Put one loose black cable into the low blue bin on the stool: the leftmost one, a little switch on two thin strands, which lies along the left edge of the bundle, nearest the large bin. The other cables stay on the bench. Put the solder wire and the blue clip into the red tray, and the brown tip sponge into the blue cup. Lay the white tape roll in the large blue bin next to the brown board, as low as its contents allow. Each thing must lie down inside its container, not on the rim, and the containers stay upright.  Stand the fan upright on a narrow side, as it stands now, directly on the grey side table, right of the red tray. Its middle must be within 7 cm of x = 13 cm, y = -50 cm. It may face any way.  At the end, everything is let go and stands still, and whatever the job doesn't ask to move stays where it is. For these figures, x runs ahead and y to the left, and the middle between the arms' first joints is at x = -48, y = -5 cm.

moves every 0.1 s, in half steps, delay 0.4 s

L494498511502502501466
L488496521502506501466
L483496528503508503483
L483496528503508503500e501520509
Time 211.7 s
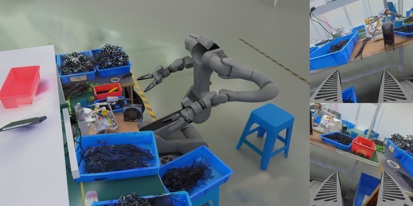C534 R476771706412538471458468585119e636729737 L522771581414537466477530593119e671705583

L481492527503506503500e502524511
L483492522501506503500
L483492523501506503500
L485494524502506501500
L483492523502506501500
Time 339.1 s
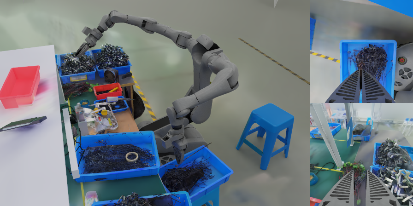C534 R360715720433564462450499587034e493680758 L542795526510599486446517582002e591660552

L508522473489496500500e509522493
L510524474489494500500e512524492
L510526478491494501500
L511526476491496501500
L509524476491496501500
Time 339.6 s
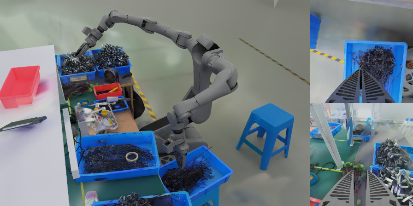C534 R360715720433564462450499587034e493680758 L544799519512598482443522579002e591662551

L513526477491496501500
L512522479491496501500
L509524482490496503500
L504528482485498505500
L506532485485498507500
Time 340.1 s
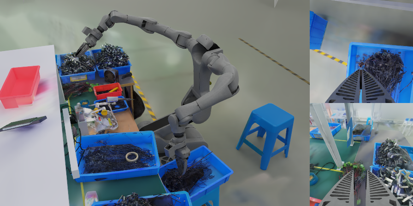C534 R360715720433564462450499587034e493680758 L546804514512596475440527575002e593667550

L502530488486496508500
L499526487486496508500
L500528487487498506500
L503532491487498506500
L506532489485498507500
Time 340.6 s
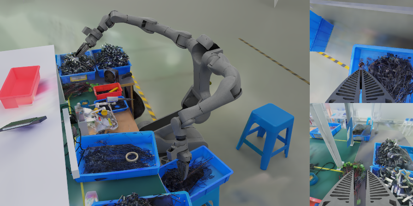C534 R360715720433564462450499587034e493680758 L547810510509593465437532571002e597671549

L505534491485498507500
L505534493486498508500
L506522496492500504500
L505524498495500502500
L502528494492500504500
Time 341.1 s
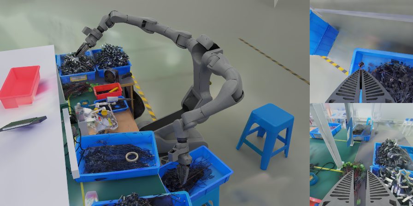C534 R360715720433564462450499587034e493680758 L546816507503589454434536565002e599677548

L501532496492500504500
L503534497492500504500
L502532494492500504500
L501528496495500502500
L501528498
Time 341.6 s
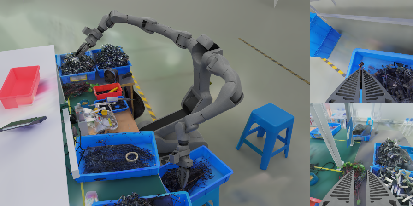C534 R360715720433564462450499587034e493680758 L546822506500585448432538562002e597681547

L501530496
L505534498
L505534498
L504534500
L503528499
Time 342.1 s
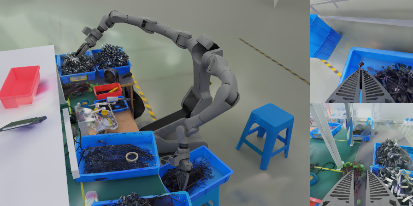C534 R360715720433564462450499587034e493680758 L546829505498583444431539561002e591684547

L503516499498500499514
L503506499498500499514
L501502498500500500509
hold
hold
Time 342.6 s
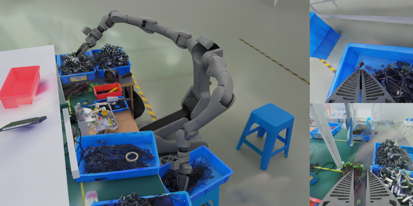C534 R360715720433564462450499587034e493680758 L546836505498583444431539561004e585687548

hold
L499488497
L497476497
L497470497
L495468496
L495468496
